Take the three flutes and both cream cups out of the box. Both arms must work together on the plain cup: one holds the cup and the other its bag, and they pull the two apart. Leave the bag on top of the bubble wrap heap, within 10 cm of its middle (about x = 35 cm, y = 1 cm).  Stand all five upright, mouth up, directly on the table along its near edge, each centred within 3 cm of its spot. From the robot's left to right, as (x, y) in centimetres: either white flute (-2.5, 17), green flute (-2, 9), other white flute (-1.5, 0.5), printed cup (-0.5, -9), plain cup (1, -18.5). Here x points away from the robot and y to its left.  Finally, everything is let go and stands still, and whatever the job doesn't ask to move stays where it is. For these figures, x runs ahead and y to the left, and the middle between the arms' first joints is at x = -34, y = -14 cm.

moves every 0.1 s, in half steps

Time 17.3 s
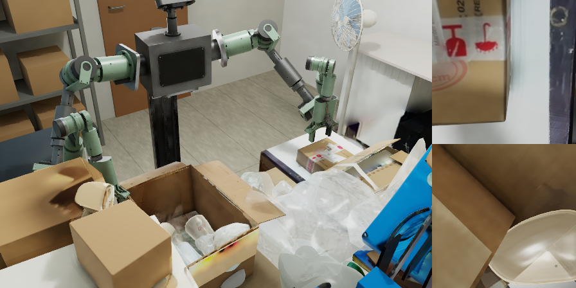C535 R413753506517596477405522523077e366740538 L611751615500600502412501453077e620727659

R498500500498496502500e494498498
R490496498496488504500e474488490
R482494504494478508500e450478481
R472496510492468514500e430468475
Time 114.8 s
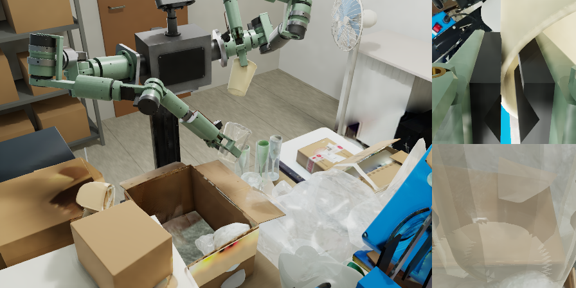C535 R515699518569572505551457425056e381626510 L524640558520571433513566574006e577611617

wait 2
L498510496502504498494e502506496
L488538490506514494494e506524486
L478574484510526490494e510548472
L468606480514538486494e515570464
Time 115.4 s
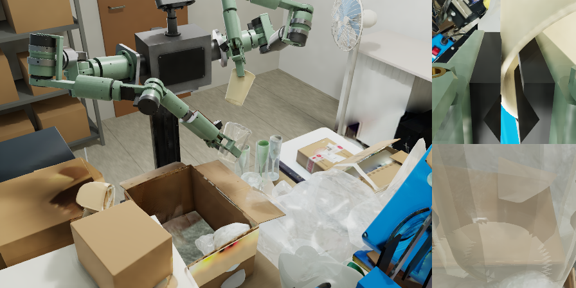C535 R515699518569572505551457425056e381626510 L521651555515574435528560575006e579618614

L456636483518548484494e517590458
L444656497520556484494e519606458
L434668515520564486494e519620462
L425676535520568488494e520632470
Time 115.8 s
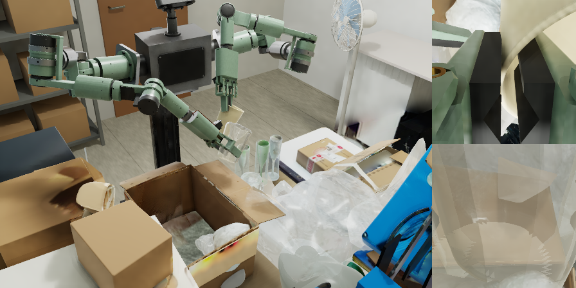C535 R515699518569572505551457425056e381626510 L508684556497582443567544560006e583641606

L421670555516570492494e516636478
L417656575514570498494e516640490
L417638593512568504494e514634500
L420614599510564506494e512624508
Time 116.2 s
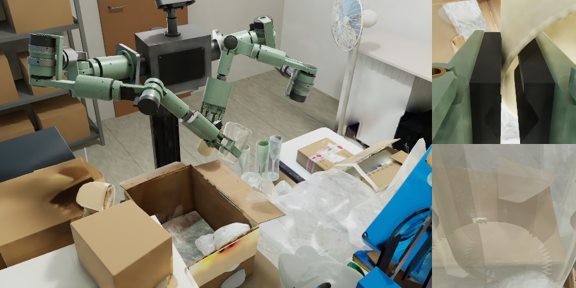C535 R515699518569572505551457425056e381626510 L490716573471587459590539520006e586669604

L428590597506554508494e506608514
L441564587504544510494e506588516
L459542567504532510494e506568516
L475522540502518506494e504540510
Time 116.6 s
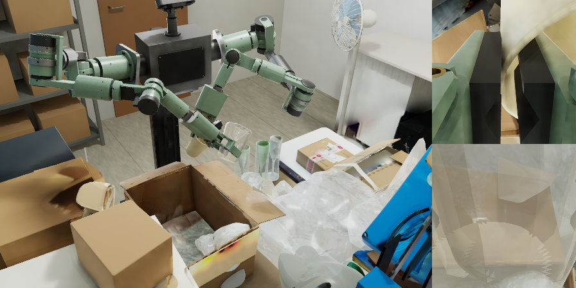C535 R515699518569572505551457425056e381626510 L479728589456585472589544494006e587686606

L490508514500506502494e500514504
hold
hold
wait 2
L500506496498502500494e502502502
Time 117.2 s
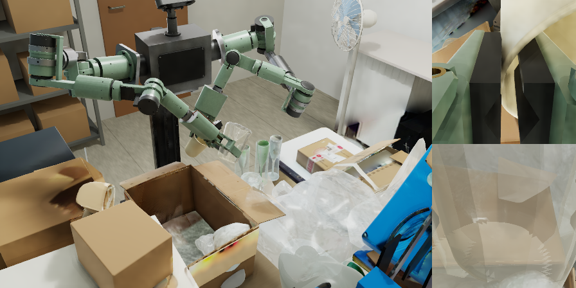C535 R515699518569572505551457425056e381626510 L478729590455585472589545492006e587688607

L500524484492508496494e504508504
L502550470484516490494e504516506
L505574460478524484494e506524510
L509590458474530480494e506528512
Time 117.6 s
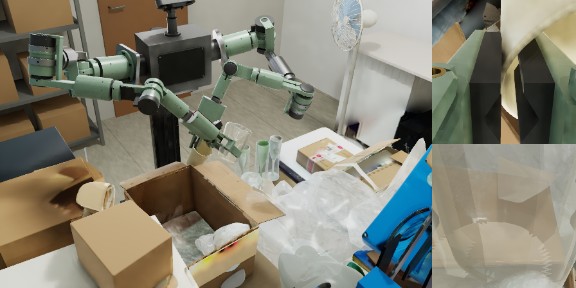C535 R515699518569572505551457425056e381626510 L478741583458585467590534472006e588691608

L515602460472536478494e508532514
L517610466472540474494e510534516
L518610476474540474494e506534516
L518604488476540476494e508532516
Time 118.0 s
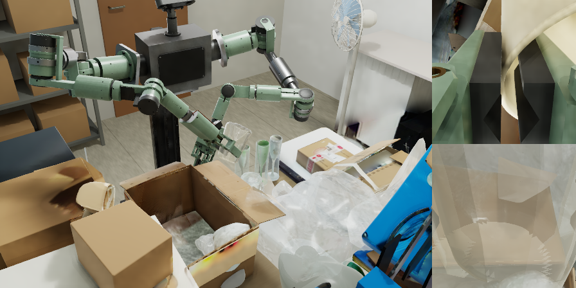C535 R515699518569572505551457425056e381626510 L481764576463585461580507440006e589698611

L518592496480536478494e506528514
L514568500484530482494e504520510
L510540502492518490494e502512506
L504516502498506496494e500506502
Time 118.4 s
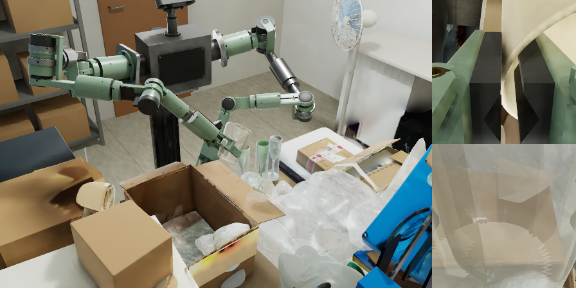C535 R515699518569572505551457425056e381626510 L484777577466585460568493427006e590702614

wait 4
L500502500
L500504500
L500504500
L500504500
L500506500
